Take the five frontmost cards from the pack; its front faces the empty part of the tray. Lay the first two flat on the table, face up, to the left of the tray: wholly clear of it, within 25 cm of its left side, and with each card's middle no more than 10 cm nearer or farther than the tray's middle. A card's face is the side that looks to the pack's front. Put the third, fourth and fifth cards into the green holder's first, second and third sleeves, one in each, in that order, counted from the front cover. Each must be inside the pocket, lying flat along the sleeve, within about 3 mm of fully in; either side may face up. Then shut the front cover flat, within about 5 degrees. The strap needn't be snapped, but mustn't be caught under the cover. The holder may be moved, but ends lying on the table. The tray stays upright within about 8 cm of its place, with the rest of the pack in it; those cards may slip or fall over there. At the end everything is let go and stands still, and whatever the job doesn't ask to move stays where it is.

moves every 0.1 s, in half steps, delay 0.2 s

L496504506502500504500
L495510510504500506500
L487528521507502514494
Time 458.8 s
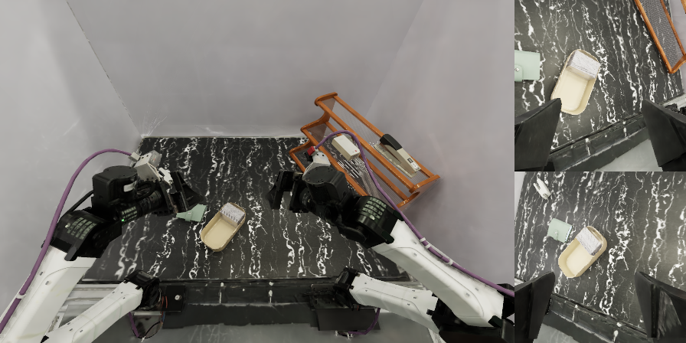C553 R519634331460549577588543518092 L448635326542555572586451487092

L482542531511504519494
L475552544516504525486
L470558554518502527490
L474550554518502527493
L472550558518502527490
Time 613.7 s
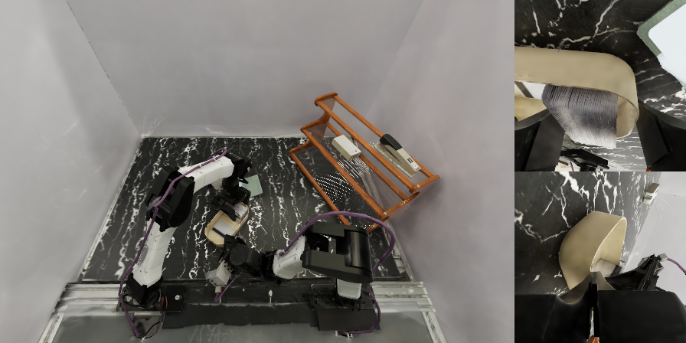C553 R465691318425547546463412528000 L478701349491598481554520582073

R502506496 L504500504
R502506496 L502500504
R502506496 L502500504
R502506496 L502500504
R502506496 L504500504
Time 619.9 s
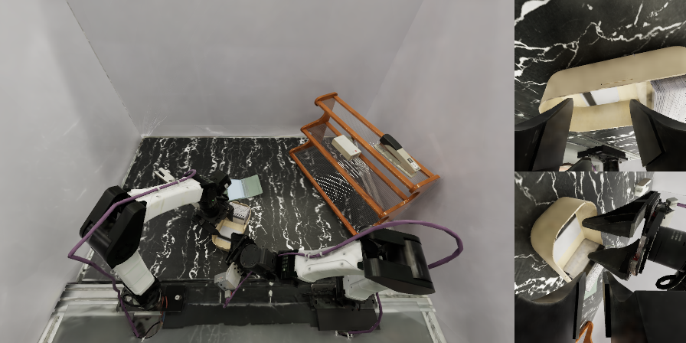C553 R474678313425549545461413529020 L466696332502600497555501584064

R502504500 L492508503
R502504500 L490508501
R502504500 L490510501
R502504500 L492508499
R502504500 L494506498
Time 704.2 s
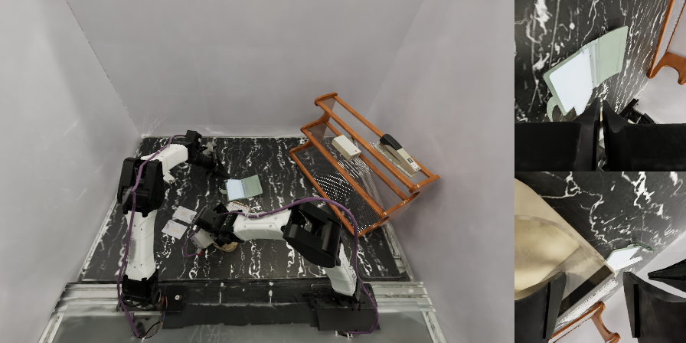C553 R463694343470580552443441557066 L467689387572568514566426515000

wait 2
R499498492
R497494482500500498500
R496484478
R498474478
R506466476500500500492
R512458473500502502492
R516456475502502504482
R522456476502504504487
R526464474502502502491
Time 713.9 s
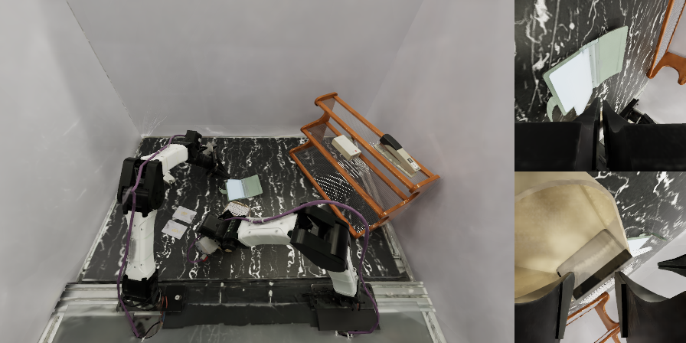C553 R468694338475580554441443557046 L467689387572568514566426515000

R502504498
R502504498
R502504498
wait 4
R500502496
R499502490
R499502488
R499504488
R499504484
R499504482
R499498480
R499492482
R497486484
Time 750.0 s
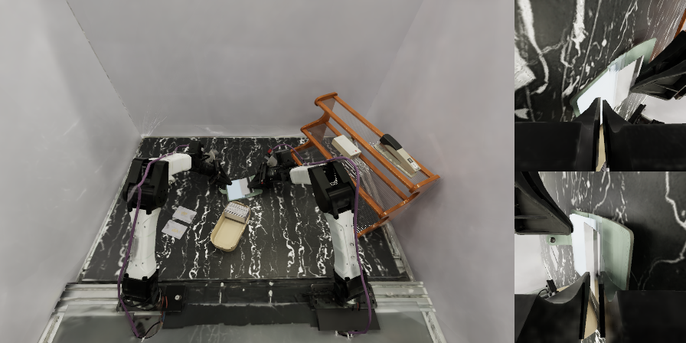C553 R492703385417550525554584509010 L468701387573566515565425515000

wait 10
R500500500
R500500498
R502500496
R502500496
R502500496
R502500496
hold
hold
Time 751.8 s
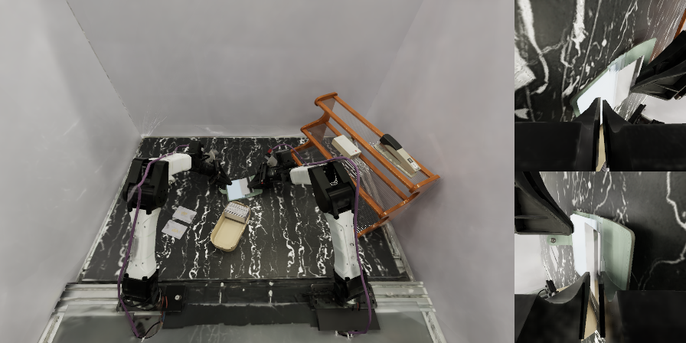C553 R492703385417550526553584509010 L468701387573566515565425515000

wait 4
R496500498
R490502497
R488502495
R488502495
R485504493
R483504493
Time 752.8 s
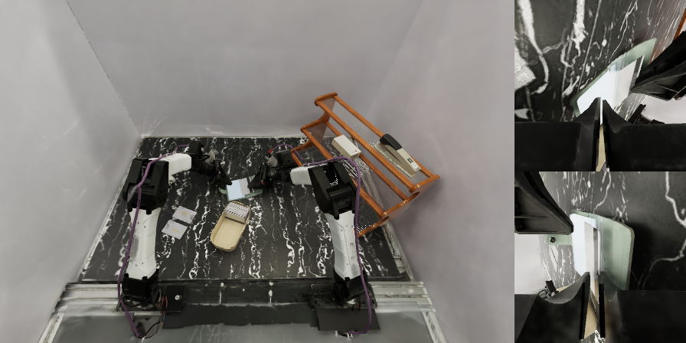C553 R492703385418550527554584509010 L468701387573566515565425515000

R481504491
R479504491
R481502491
R483502491
R485502491
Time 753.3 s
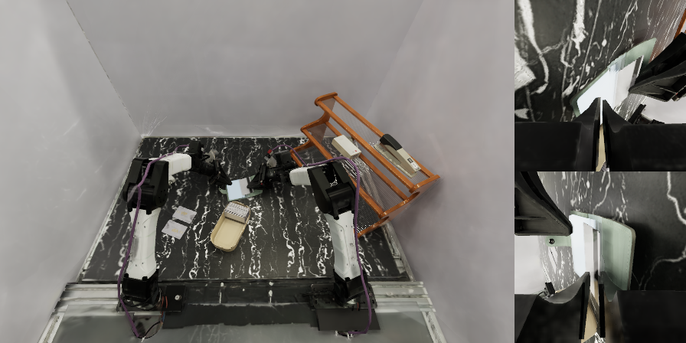C553 R491704385418550528554583509010 L468701387573566515565425515000

R487502493
R487502493
R487500493
R492502495
R496502496
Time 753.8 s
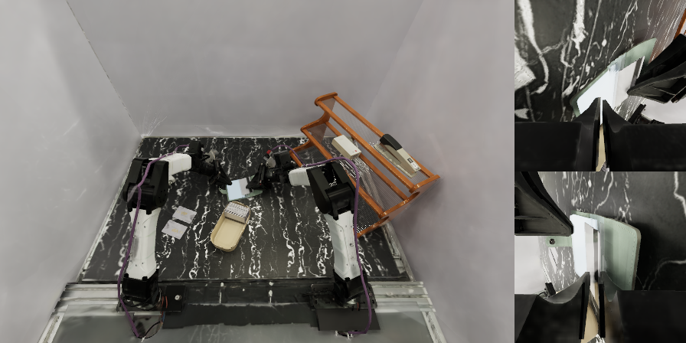C553 R490704384418550527554583509010 L468701387573566515565425515000

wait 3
R498502500
R498504498
R496504496
R494504496
R492506495
R491508493
R491510493
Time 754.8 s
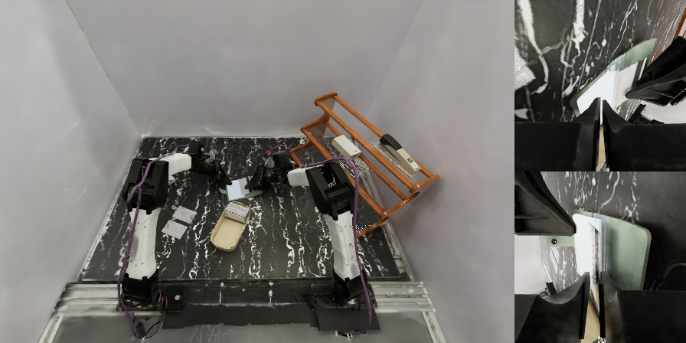C553 R489703384418550527554584509010 L468701387573566515565425515000

R491512491
R493510492
R496512494
R498510496
R500510496
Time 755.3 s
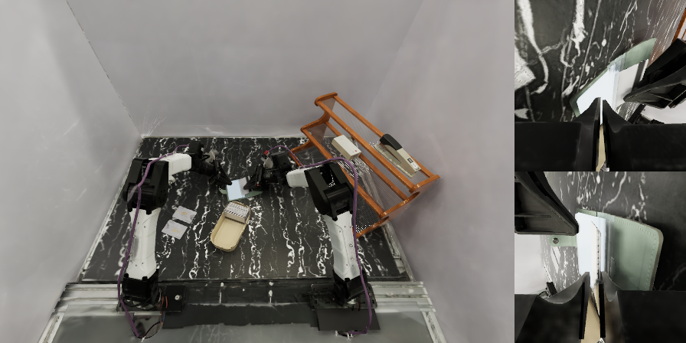C553 R488703383417549527553584510010 L468701387573566515565425515000

R500510498
R500510498
R500510498
R500510498
R500510498
R502510498
R502508498
R502508498
R502508498
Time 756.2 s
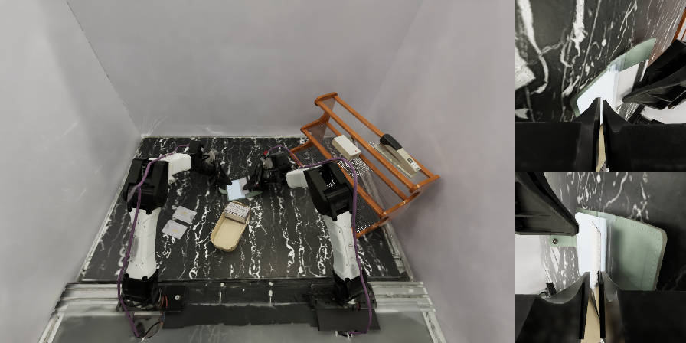C553 R487704383417550527554584510010 L468701387573566515565425515000

R502506500
R502506500
R502506500
R502506500
R502506500
R502506500
R502506500
R502504500
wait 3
R500496500
R498492498
R496488498
R494484498
R496484498
R496484498
R496484498500500500495
R496484498500498500495
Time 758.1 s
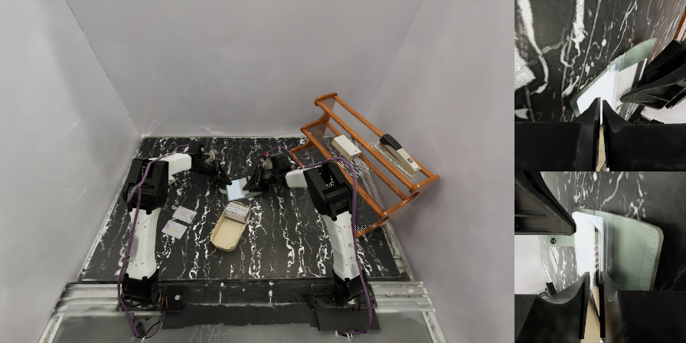C553 R487704382418550527554584509010 L468701387573566515565425515000

R496484498502498500495
R498490498
R500494500
R500496500
R500496500
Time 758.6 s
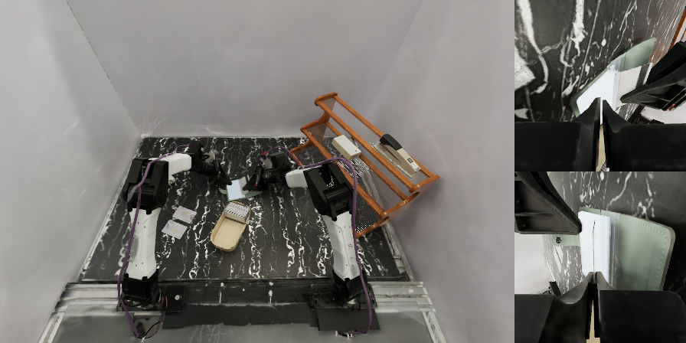C553 R486703382417549526552585508001 L468701387573566515565425515000

R500496500
R500496500
hold
hold
hold
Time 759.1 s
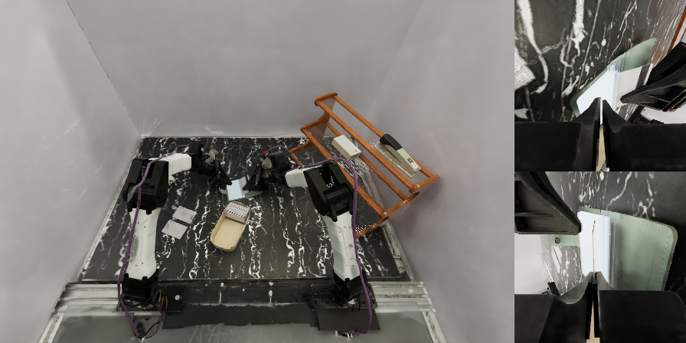C553 R486703382418550526554584509001 L468701387573566515565425515000

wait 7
L498502502
hold
hold
L498502502
L498502502
R500498498 L498502502
R500498496 L498502502
R502498496 L498502502
R502498496
R502498496
R500498496 L498502502
R500498496
R502498496 L498502502
R502498496
L498502502
L498502502
L498502502
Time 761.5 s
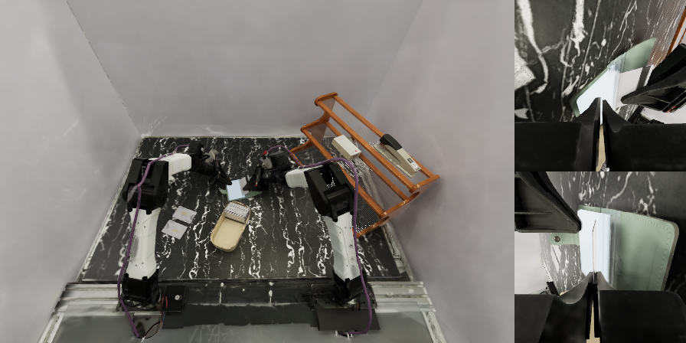C553 R487703382418550526554583509001 L468701387573566515565425515000

L498502502
L498502502
L498502502
L498502502
R496498500 L498502502
R496500500
R494498500 L498502502
R492500501 L498502502
R492500501 L498502502
R492498501 L498502502
R492498501500500502510 L498502502
R492498501500500502510 L498502502
R496502502500500502508 L498502502
R503506508 L498502502
R507508508
R509512509
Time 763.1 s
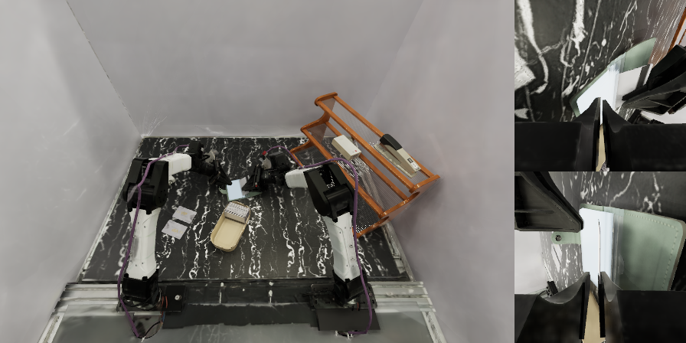C553 R486702381417550526554584510010 L468701387573566515565425515000

R513514509
R515516509 L498502502
R513516509
R513516507 L498502502
R514514505 L498502502
R520514505
R524512506 L498502502
R529510508
R533508514
R535508516
R537506515
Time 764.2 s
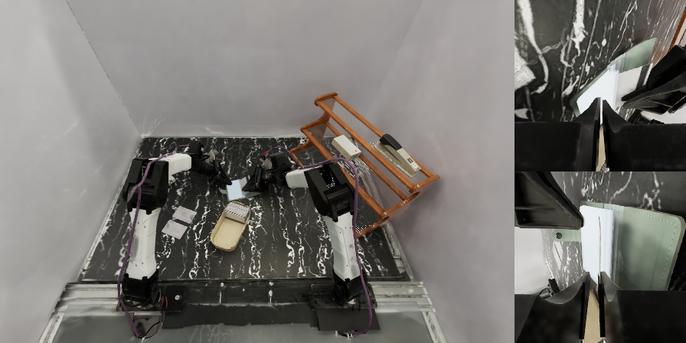C553 R487702381416549525552585510010 L468701387573566515565425515000

R535506514
R531508512
R525508508
R521508507
R519508507498504496500
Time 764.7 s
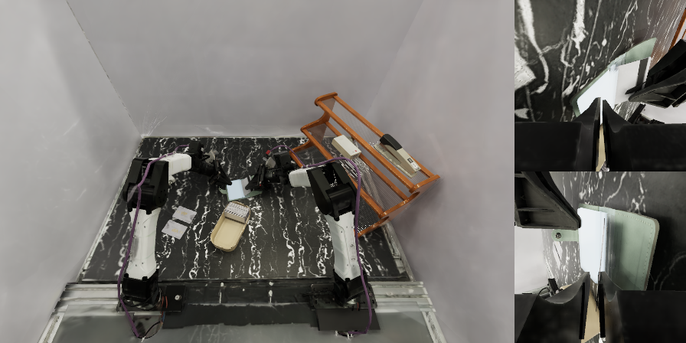C553 R490702382416548526552585510010 L468701387573566515565425515000

R519508507498504496500
R519508507498504496500
R518508505498504496500
R514506505
R506504502
hold
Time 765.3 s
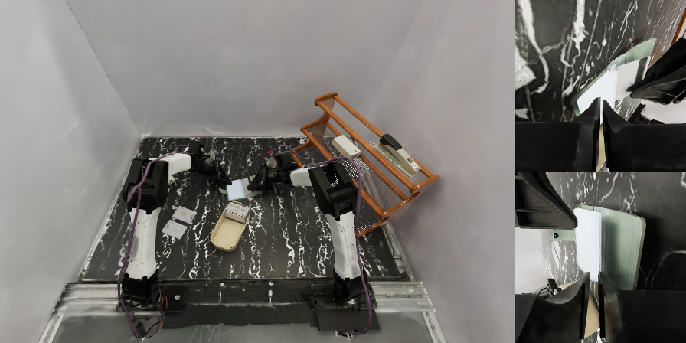C553 R492703383417549526552585509010 L468701387573566515565425515000

hold
hold
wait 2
R500498502
R502498504
R502494506
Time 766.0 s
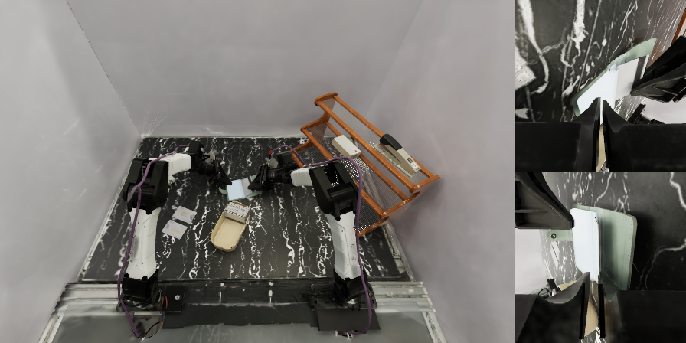C553 R492703383417550526553584509010 L468701387573566515565425515000

R503492508
R503490510
R503486516
R503482520
R502478524
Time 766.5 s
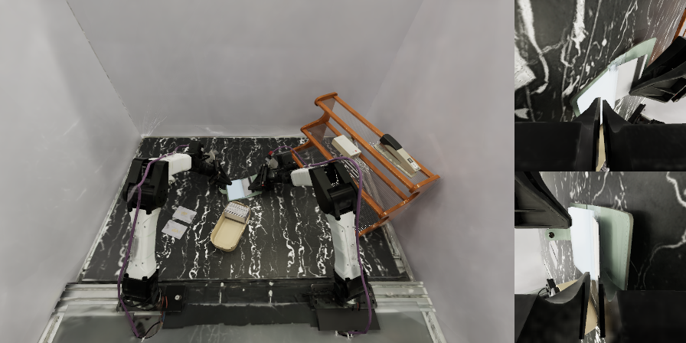C553 R493704382418551526554584508010 L468701387573566515565425515000

R502478524
R500480522
R499484518
R499484518
R499484518
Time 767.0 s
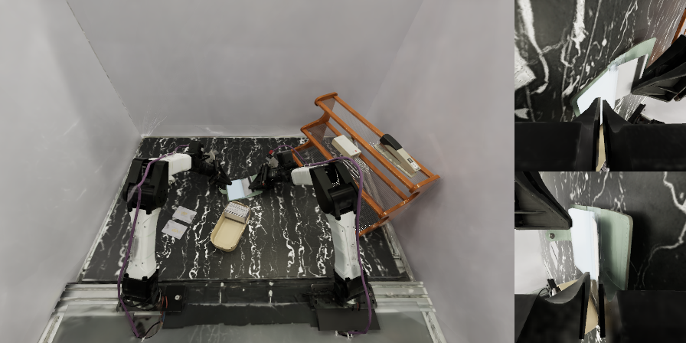C553 R493703383418551526554584507010 L468701387573566515565425515000

R499484518
R499486516
R499494508
hold
R498504496
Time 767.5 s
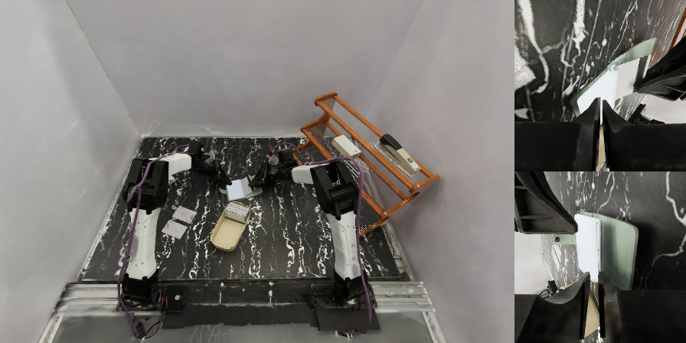C553 R493701386418550527554584509010 L468701387573566515565425515000

R498504496
R498504496
R498504496
R500504496
R500504498
R500504498
R500504498
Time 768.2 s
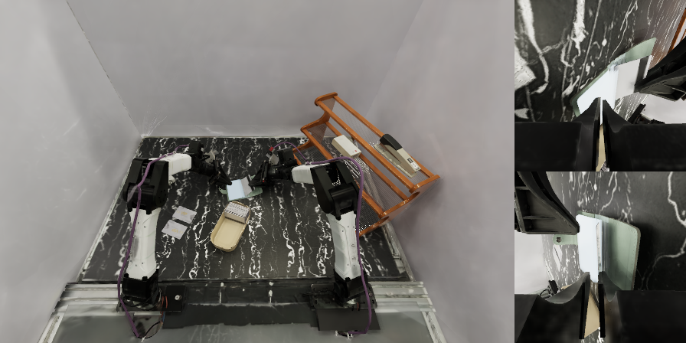C553 R493701386417549527553584509010 L468701387573566515565425515000

R500504500
R502508500
R506510500
R506510502500500498490
R506510502500500498490
R504510502
R504510500
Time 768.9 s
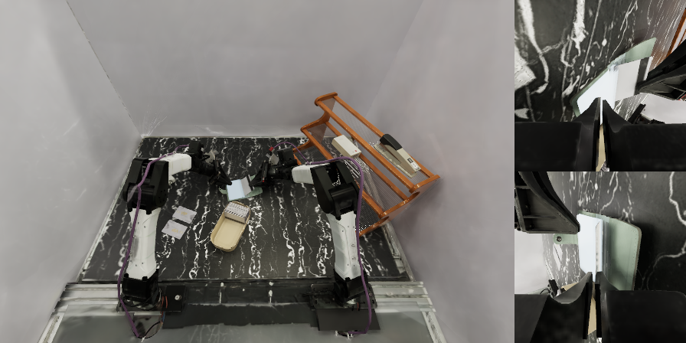C553 R493700386417549527553584510002 L468701387573566515565425515000

R504510500
R504510500
R504502500
R506494500
R504482500
R504474500
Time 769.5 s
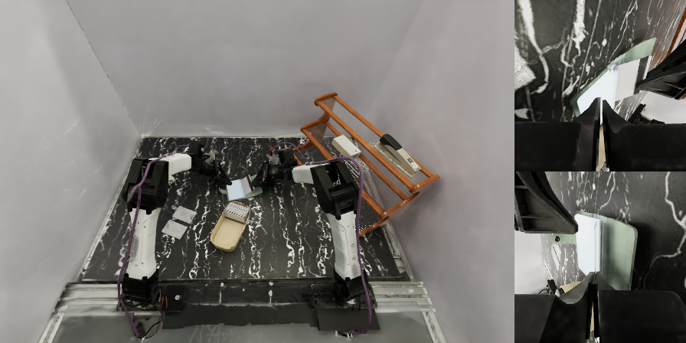C553 R494701386417550527553584510000 L468701387573566515565425515000

R504474500
R502476500
R502476500
R500476502
R500476500
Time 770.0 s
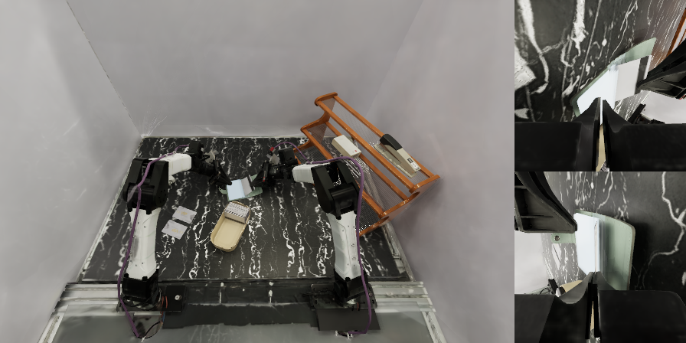C553 R494701386418550526554584508001 L468701387573566515565425515000

R500476502
R500476502
R500476502
R500478504
R498482506
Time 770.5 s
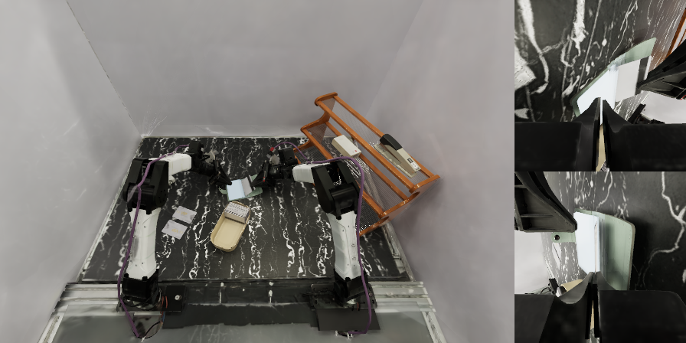C553 R495700385418551525554584507001 L468701387573566515565425515000

R498488506
R498496504
hold
hold
hold
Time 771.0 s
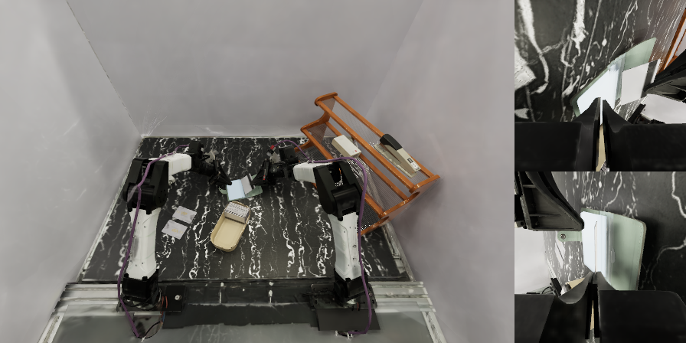C553 R494698385418550526554584508001 L468701387573566515565425515000

hold
hold
hold
hold
hold
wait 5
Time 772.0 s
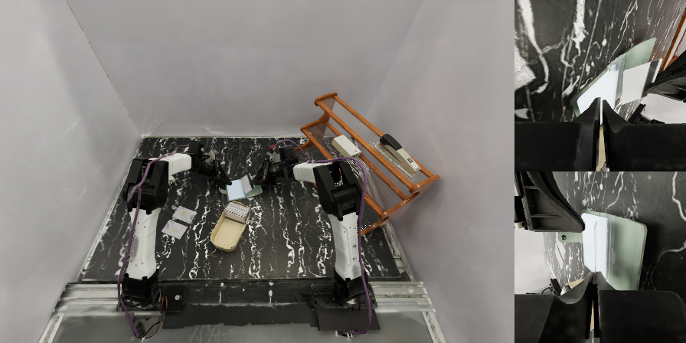C553 R494698386418550527554584509001 L468701387573566515565425515000

R498496502501502508500
R494490506503504518500
R496496502502506522500
R501508488496506524500
R506520477488504523500
R508524475487502521500
R506524477487502519500
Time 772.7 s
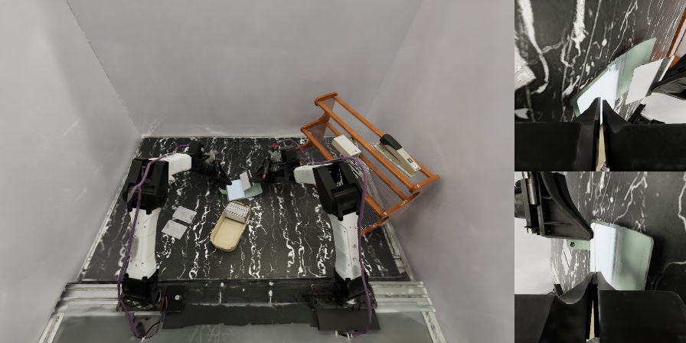C553 R494696388415542532547587512001 L468701387573566515565425515000

R506532476487500517500
R506540474483500515500
R506544474483500513500
R506548474482500507500
R506548476482498505500
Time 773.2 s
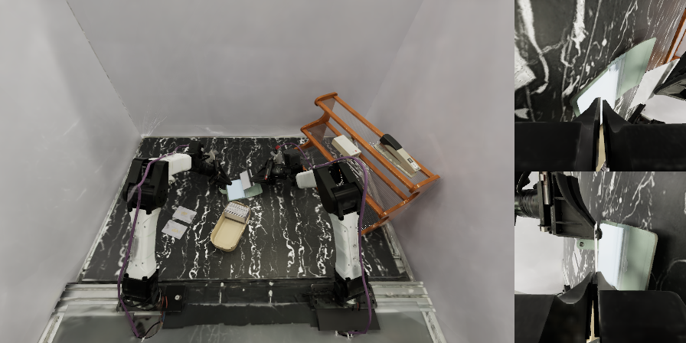C553 R494695387412532534538592511001 L468701387573566515565425515000

R506542477484498503500
R506544477484498501500
R506546477484498501500
R506544477484498499500
R505530484488498499500
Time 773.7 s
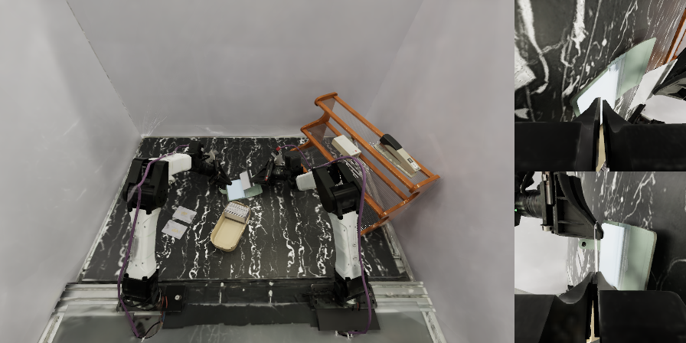C553 R494696387411530534536593510001 L468701387573566515565425515000

R501510492
R500496498
R500496500
R500496500
R500496502
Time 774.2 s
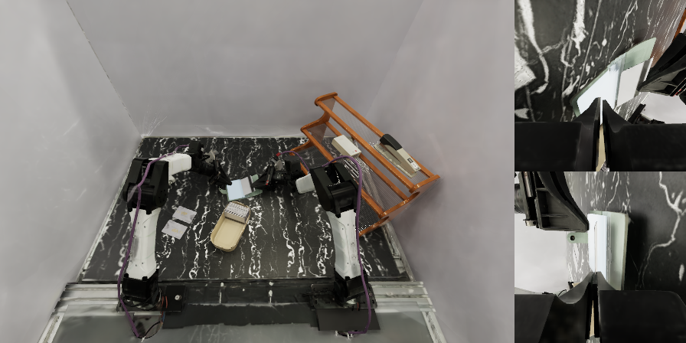C553 R494701384411533531536593504001 L468701387573566515565425515000

R500496500
R500496500
R500496502
R500496502
R500494502
R500494502
R500492504
R500492504
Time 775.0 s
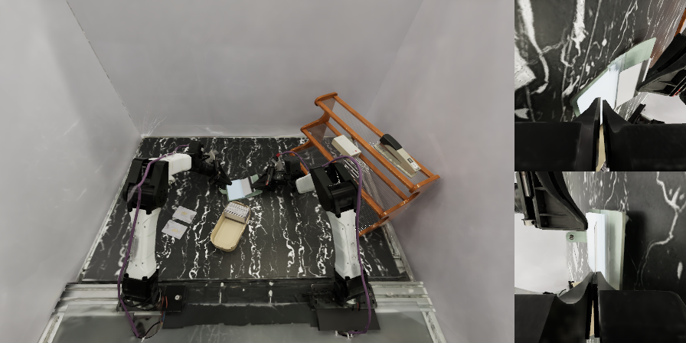C553 R495702383411533531536593503001 L468701387573566515565425515000

R496494502
R492496501
R490496501
R490498503504500500500
R492498503
R492498505
R492498505
R492498505
R494498504
R496498504
R496498504
R496498504
R496498502
R496498500
R496498500
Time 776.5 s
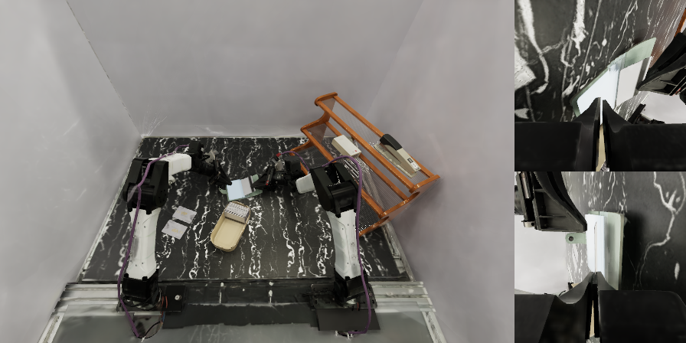C553 R495702384411534532536593503001 L468701387573566515565425515000

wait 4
R498502500
R496502500
R496504500
R494506498
R496508498
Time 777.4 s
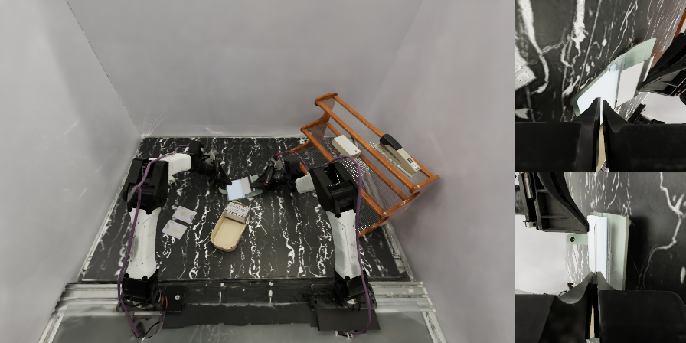C553 R494701384411533532536593505001 L468701387573566515565425515000

R496510498498500500500
R498510498
R498512498
R500512498
R500512498
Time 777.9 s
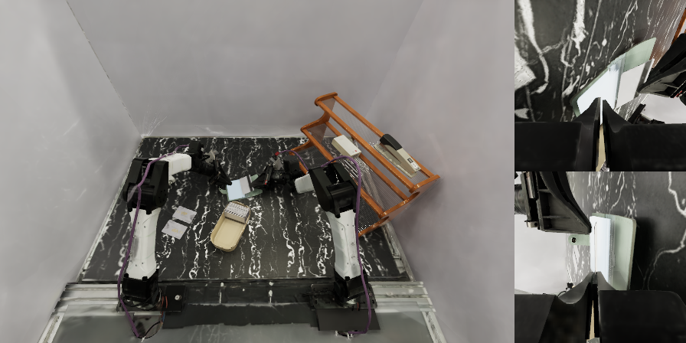C553 R493701384411532532536593506001 L468701387573566515565425515000

R500512498
R500512498
R500514498
R500512498
R500510498
R500506498
R500504498
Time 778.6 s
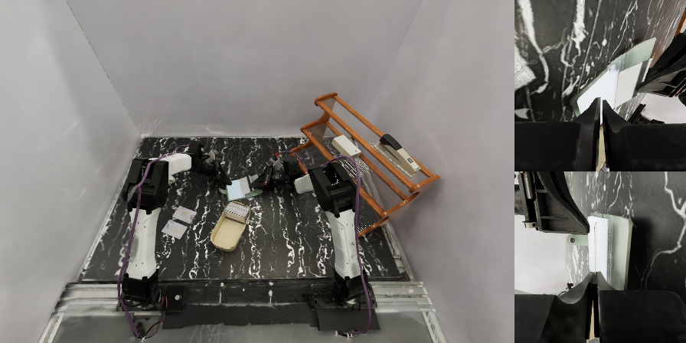C553 R493701384411532532536593505001 L468701387573566515565425515000

R500504498
R502504498
R502504498
R500504498
R500504498
R500504498
R500504498
R500504498
R504504500
R508504503
R508506503
R508508501
R508508501
R510510501
R510510501
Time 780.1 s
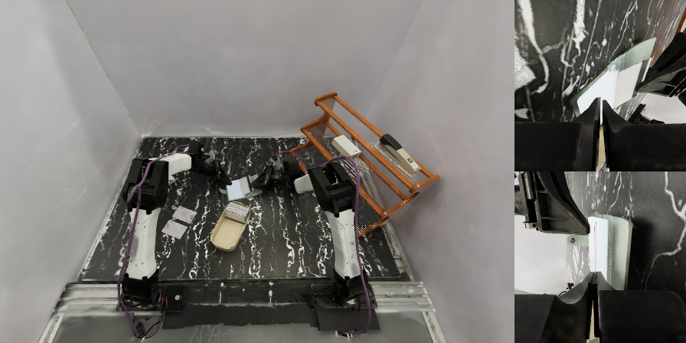C553 R493701385411532532535593505001 L468701387573566515565425515000

R510510501
R510510501
R510510501
R508510499
R506510498
R506510498
R506510498
R506510498
R504510498
R504510498
R504510498
R504508498
R504508498
R504508498
R504508498
R502508498
R502508496
R502508498
R502508498
